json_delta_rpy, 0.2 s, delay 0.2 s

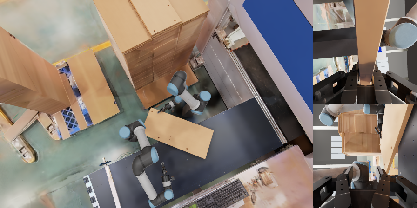R 432 -233 176, -97 22 -11, 11 -1 -99, 44. L -73 -40 -25, 14 -99 2, -11 1 99, 17. Camera 196 -194 1941, -18 8 -98, 42 91 0

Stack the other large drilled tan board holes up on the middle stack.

{"right": {"position": {"x": 0.8, "y": 8.8, "z": -3.7}, "rotation": {"roll": 0.0, "pitch": -0.3, "yaw": 0.6}}, "left": {"position": {"x": -7.0, "y": 3.6, "z": -4.0}, "rotation": {"roll": 0.5, "pitch": -0.4, "yaw": -0.9}, "grip": 0.00}}
